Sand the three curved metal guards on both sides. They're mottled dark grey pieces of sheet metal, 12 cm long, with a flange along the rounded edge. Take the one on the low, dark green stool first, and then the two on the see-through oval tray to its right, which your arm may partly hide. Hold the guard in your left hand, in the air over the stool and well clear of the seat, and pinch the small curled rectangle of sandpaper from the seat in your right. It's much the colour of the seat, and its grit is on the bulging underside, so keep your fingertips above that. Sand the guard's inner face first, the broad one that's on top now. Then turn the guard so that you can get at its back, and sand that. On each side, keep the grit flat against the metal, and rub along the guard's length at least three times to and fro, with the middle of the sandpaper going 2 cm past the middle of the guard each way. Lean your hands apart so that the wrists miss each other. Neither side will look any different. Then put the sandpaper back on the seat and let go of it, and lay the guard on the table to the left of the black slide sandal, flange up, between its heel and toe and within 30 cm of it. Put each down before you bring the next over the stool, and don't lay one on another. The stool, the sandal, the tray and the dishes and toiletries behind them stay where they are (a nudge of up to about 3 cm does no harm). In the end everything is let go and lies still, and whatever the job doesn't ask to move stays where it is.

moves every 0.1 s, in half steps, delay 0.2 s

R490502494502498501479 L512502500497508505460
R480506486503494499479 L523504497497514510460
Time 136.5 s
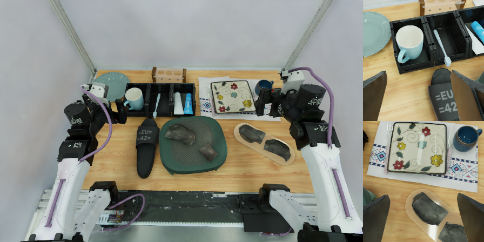C560 R576645361486545588599502514084 L436648357528526592596499471084

R462512473506490501485 L544506496493528519460
R444508462511484502500 L566502495491542527480
R427508454517480503500 L587496491488556537485
R419504452520478505500 L599490489487564541495
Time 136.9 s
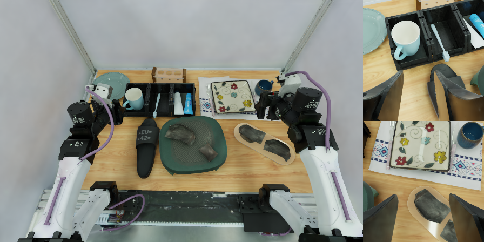C560 R573648358483546587598502518064 L439652357532531589594502466036

R416508453522478506500 L606494486487570546500
R418506454522480506500 L605504481486572547500
R419508457522482506500 L601514478483574548500
R422510459521484508500 L599518477483574548500
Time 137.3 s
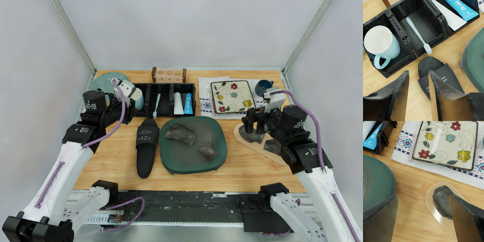C560 R559653348469541586594501533064 L454652356549546574578514439027

R427514459521486508500 L598520476484574546500
R430516461522490511500 L599524475482574545500
R431520464522492511500 L598528472482574545500
R434522466521492512500 L595532473482574545500
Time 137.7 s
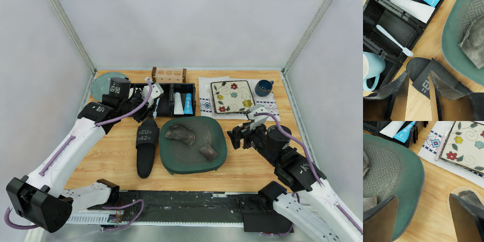C560 R544658337455535582587499548064 L470655355558566548547521415027

R437522469522494513500 L592538471480574546500
R438520471521496515500 L587544470480574546500
R441514474520496517500 L575542472481566544500
R447506480518498517500 L561540471483560541500
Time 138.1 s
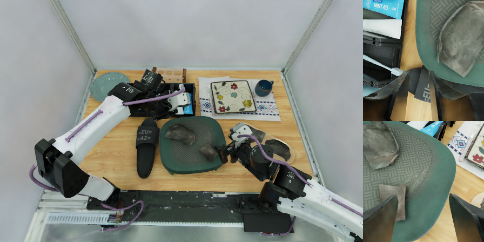C560 R532667328445530578580495559064 L487661354554582520509519402027

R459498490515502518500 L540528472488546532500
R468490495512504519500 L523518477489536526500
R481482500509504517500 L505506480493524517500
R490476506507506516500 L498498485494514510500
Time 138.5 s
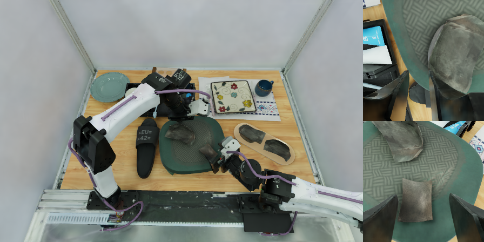C560 R524673323439525575576492564064 L500668352541591500479510403027

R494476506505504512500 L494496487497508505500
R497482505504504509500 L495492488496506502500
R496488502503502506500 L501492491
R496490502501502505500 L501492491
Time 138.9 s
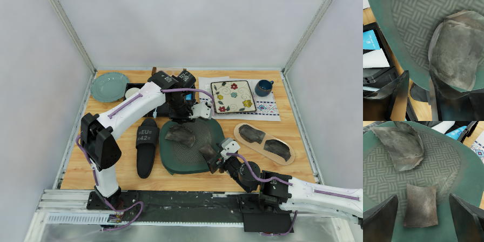C560 R522672323439521577577493563064 L500669351536593496472507404027

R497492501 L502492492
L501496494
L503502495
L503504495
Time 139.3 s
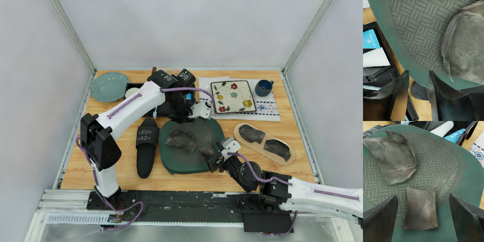C560 R522670323440519577578495562064 L500668351536593496471507405027

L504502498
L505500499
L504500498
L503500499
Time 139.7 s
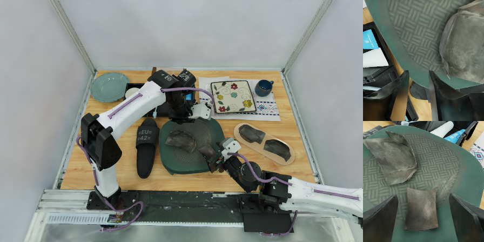C560 R522670323440518578578495562064 L499668350535594495470506405027

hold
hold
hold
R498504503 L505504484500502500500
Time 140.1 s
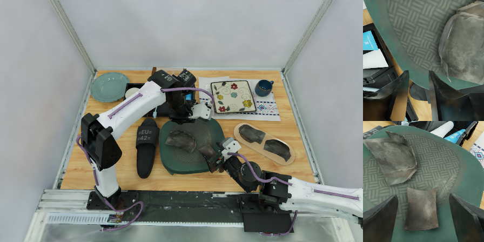C560 R522670323440518578578495562064 L500668350536593494470505405027

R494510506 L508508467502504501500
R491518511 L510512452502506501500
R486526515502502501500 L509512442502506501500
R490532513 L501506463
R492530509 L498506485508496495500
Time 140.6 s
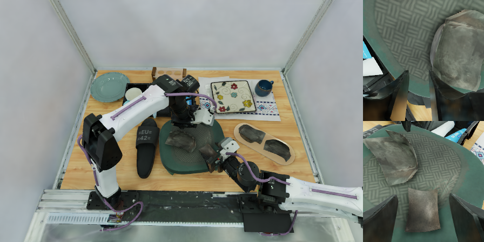C560 R521671323440519577578495562064 L502671346534594491466503406027

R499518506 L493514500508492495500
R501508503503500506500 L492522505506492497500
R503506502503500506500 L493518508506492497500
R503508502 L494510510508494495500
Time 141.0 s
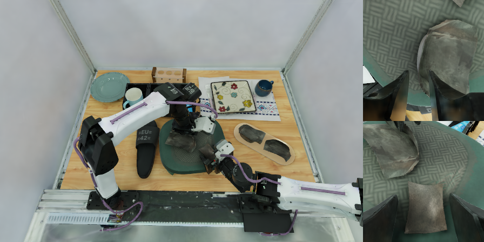C560 R520678324440521578578493562064 L503675341533594489463502407027

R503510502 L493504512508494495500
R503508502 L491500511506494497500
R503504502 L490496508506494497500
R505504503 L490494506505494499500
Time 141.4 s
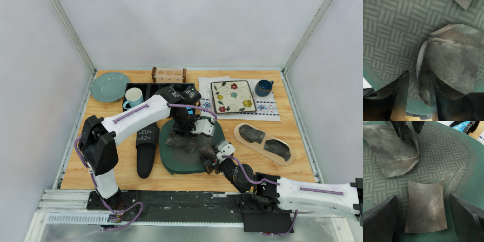C560 R520679324440519578578495562064 L503679341534593490464503407027

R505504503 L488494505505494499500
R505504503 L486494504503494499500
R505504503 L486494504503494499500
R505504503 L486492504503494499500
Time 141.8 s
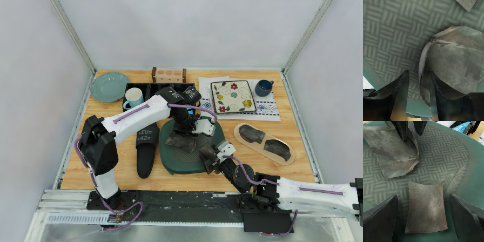C560 R520679324440518578578495562064 L504679342535593490464504407027

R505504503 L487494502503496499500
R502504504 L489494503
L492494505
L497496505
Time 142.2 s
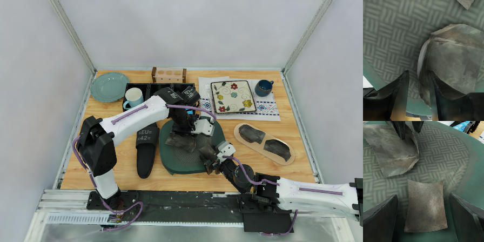C560 R520679324440518578578495562064 L503679341535593491464505407027

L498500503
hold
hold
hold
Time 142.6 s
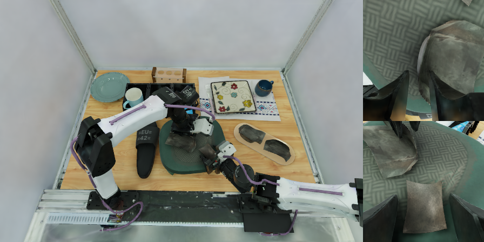C560 R520679325440518578579496561064 L502678342536593492465505406027

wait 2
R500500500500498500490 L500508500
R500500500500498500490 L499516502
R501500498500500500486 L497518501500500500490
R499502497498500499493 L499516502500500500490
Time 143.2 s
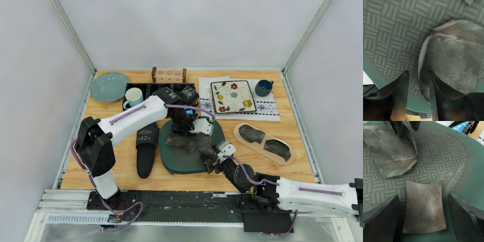C560 R520679325440518578579495561061 L502679342535593492465506406027

R499502497498500499491 L498514499499500502485
L498512499499500502491
R500500500500500500492 L498512499499500502485
R500500500500500500493 L498510499499500502491
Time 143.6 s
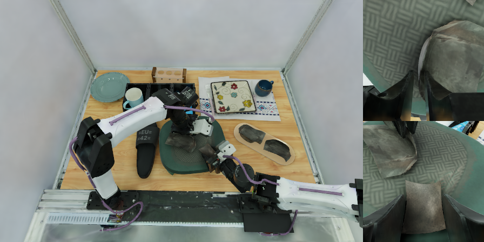C560 R520679325440518578579495562046 L502680342536593493466507406015

R500500500500500500483 L498510499499500502494
R500500500500500500483 L498510499498500503494
R500500500500500500460 L497486501498490503494
R500500500500500500460 L496464502498478503494
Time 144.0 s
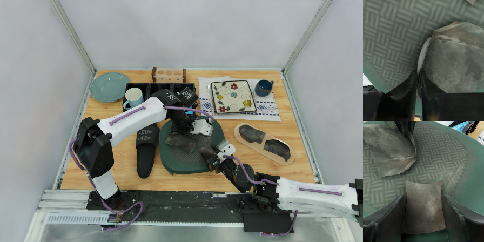C560 R520679325440518578579495562045 L502680342536593494466507406006

R500500500500500500460 L496442507499454502494
L496422511500436500494
R498484503498498499490 L498416515501414498494
R498468508497496498490 L494416515501400498494
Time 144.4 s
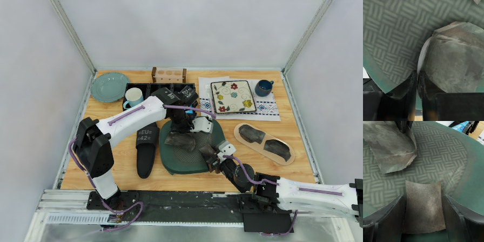C560 R520679325440518578579495562045 L501678342535594496473506404006

R494434515495490497490 L492422514501390498494
R489400522494486499490 L491428511501386498494
R485366526493480500490 L491440511501392498494
R481358524490472497490 L492454509498400499494
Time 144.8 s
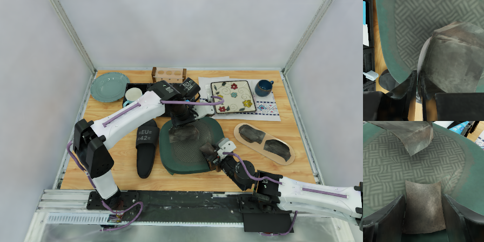C560 R521678326440520577578495562045 L500669346533594511515507401006

R481362521486466492490 L493474508497420501494
R475366518486462489490 L495486504496436502494
R460428520480456486490 L497492501498460503494
R449478523479452488490 L503490499501476503494
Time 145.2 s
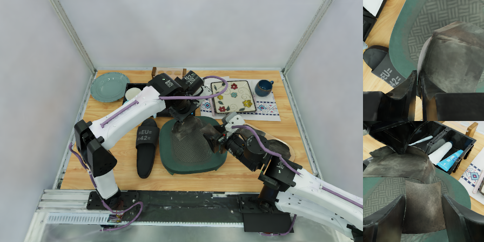C560 R520652333436518574576500565045 L498661348526593526559506419006

R452526514483458490490 L507490500502488501494
R458536501487464495490 L509490501503494502494
R470508487497474501490 L511490502
R481482489506482506490 L512490503
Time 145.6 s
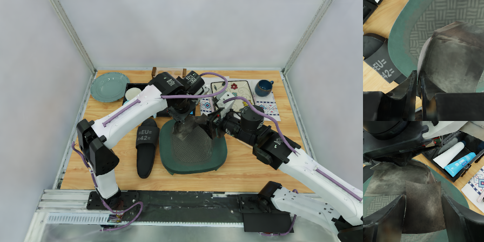C560 R514649341427532560565504576045 L497661347520594529572506431006

R487480495506488506490 L510492503
R491480499507492504490 L503496502
R493480500507494504490
R494480503507496504490
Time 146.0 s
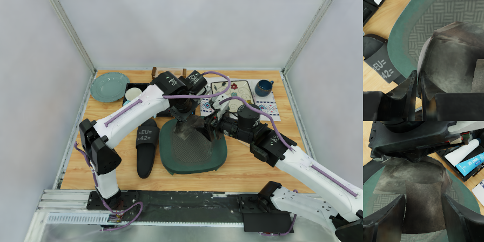C560 R512650338422534553558506581045 L498660347520593530572507431006

R495482504507498504490
R497482505507500504490
R497484505
R498488503
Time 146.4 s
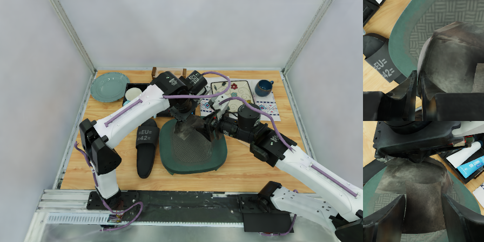C560 R511650338421533552556505583045 L498660347519593530572508431006

R499492502
R500494500
R500496500
R500496500
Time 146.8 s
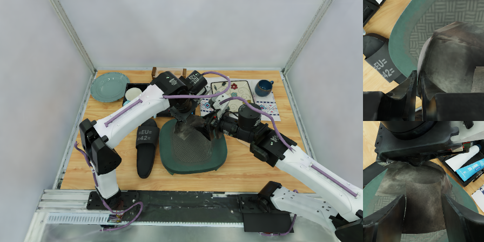C560 R511649338421531552556504583045 L498660348519593530572508431006

R502496501
R502496501
R502496501
hold
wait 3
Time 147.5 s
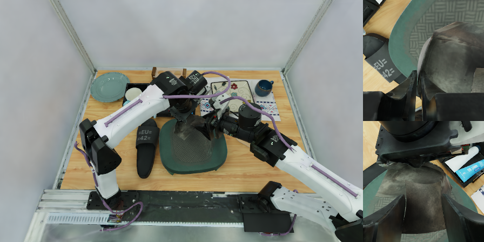C560 R511648338421531553556504583045 L498660348519593530572508431006

R495516520
R489530542
R485546545
R486556536
R466556482497494498490
R447562441492494493490
R432560415490494489490
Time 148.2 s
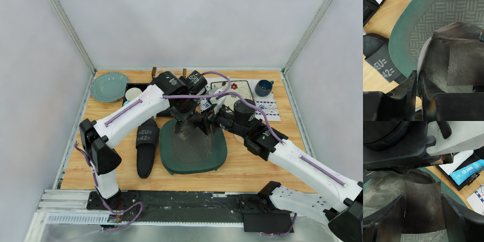C560 R510651345422531555559504581045 L498660348519593530572508431006

R429554407490498489490
R463546448491508492490
R490540482492512493490
R533536534493514496490
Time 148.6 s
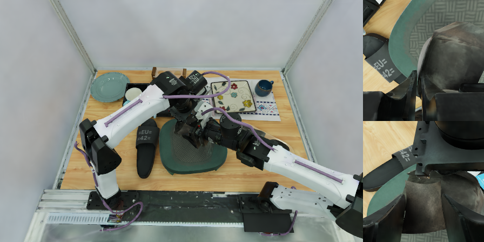C560 R499654333418532548552503586045 L498660348519593530572508431006

R560534563492510498490
R581536583490506497490
R584536578490498497490
R548538533491488495490
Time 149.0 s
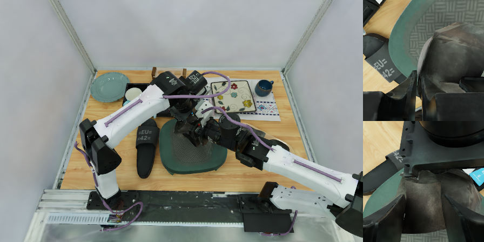C560 R502655338423532555559504580045 L498660348519593530572508431006

R515542498490482494490
R464542446491480492490
R438542417491482492490
R419540397492488490490
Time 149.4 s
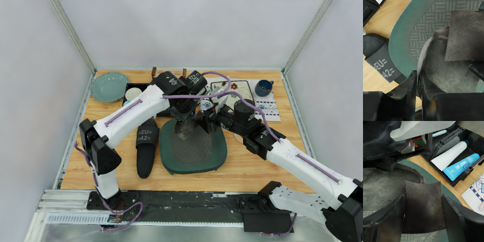C560 R512655348425532558562504578045 L498660348519593530572508431006

R425540400493498491490
R460536439494506494490
R491534476494512494490
R536534530493512496490
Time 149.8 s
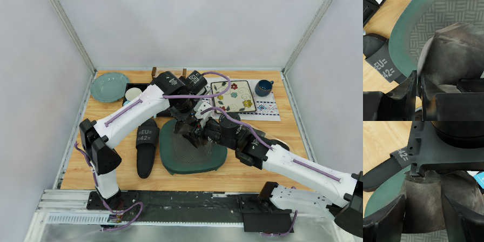C560 R497655332419532549552502585045 L498660347519593530572508431006

R566532565492510498490
R586532583490506497490
R587532577490498497490
R550536530490486497490
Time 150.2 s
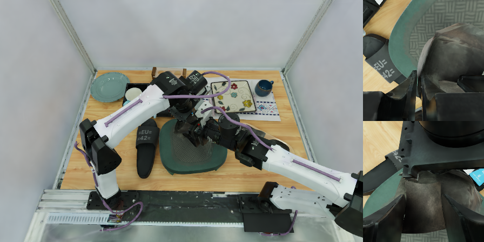C560 R500655336422532553557503582045 L498660348519593530572508431006

R518538497490482494490
R469542447491482492490
R437542414491484492490
R418542396492488490490
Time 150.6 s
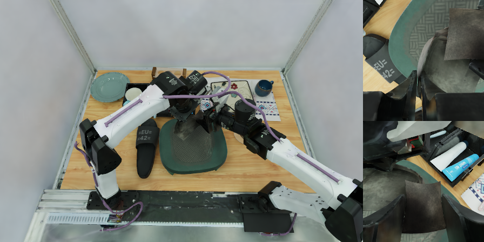C560 R513655349425532559563505578045 L498660348519593530572508431006

R424540397492498490490
R461536440493508491490
R491532476494512494490
R536532530493512496490
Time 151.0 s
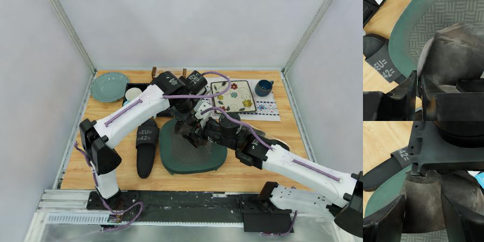C560 R497655333419532549552503585045 L498660348519593530572508431006

R566530565492510498490
R587532584490506497490
R590532579490498497490
R553536532490486497490
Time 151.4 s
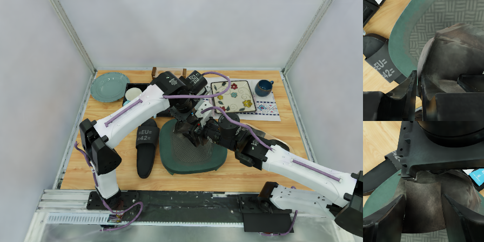C560 R500655336422532554558503582045 L498660347519593530572508431006

R518538497490482494490
R464542444489480491490
R432544411489482491490
R415542392492488490490
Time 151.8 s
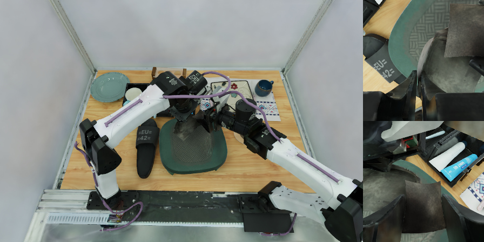C560 R513655350426531559563504577045 L498660348519593530572508431006

R422540396492498490490
R461536440493508491490
R492532479494514494490
R537532531493512496490
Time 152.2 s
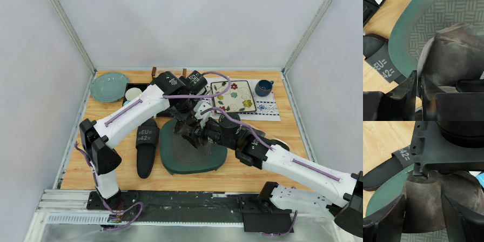C560 R497656332418532548552503586045 L498660347519593530572507431006

R568530566492510498490
R589532585490506497490
R590532579490498497490
R548524533494486499490
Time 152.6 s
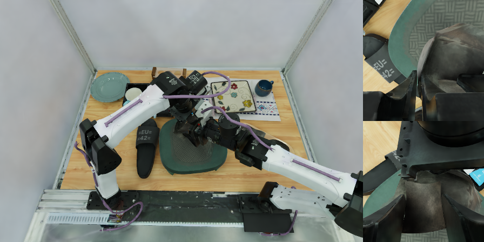C560 R502655339423532555559504580045 L498660348519593530572507431006

R511518502498480499490
R488482477500480500490
R488448474502482501490
R520448454491494507490
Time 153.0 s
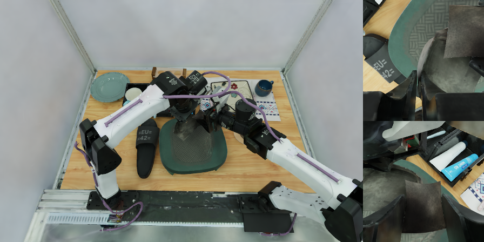C560 R513655350425532559563505578045 L498660348519593530572507431006

R551462430481500512490
R574500414460512516490 L500500500501494491494
R577528413441518521490 L500500500500488484494
R556564433421524523490 L503500499499474462494
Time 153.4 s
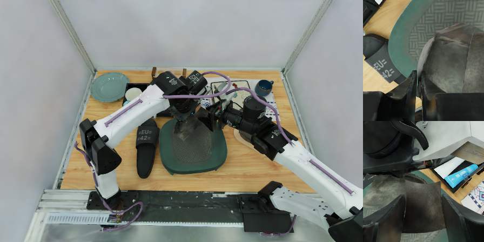C560 R516642344422525557560506580045 L498660348519593530572507431006

R537586450408526527490 L498496496500462444494
R518588466402530532490 L498486499502448422494
R507580476400534536490 L509474505507438406494
R498572485399536540490 L524470510508432393494
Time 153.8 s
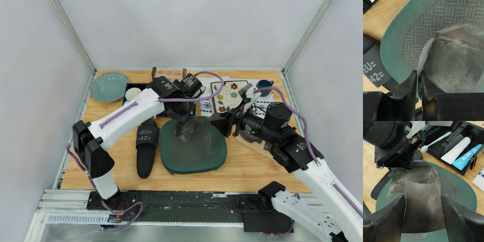C560 R525639337425525561566528570045 L498663347524592531578500438006

R493568496401540541490 L535470516509428387494
R488556505406542542490 L539470521507428386494
R481548512411542540490 L539464525510428385494
R473542521413542541490 L537456529511430388494
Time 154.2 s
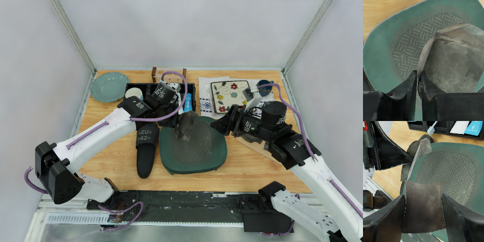C560 R525646337429538560565567536045 L494664345547574548588463470006

R467532529417544542490 L530450532511432391494
R460528537424542539490 L524446530512436400494
R454524542430538535490 L520444528515442409494
R452518541442532531490 L515446523514454425494
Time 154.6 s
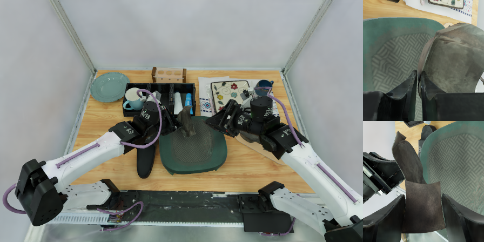C560 R522653342433548556554584493045 L496666346555549567568427498006

R449514539451528527490 L506448522512462440494
R462508524467518520490 L500452519511474458494
R477502512480512514490 L497460512510484471494
R490500501490506508490 L496472507510490483494
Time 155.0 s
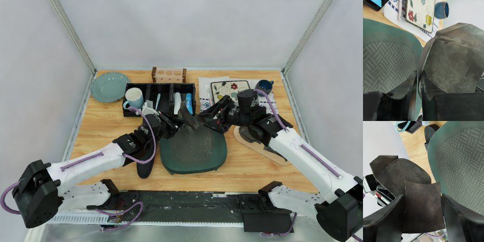C560 R517656348435554553541584465045 L498665347552533579545411507006

R494500499494504506490 L496484500508496491494
R495502497 L495490497506498494494
R495504497 L496494495506498494494
R496506495 L498494496505500496494
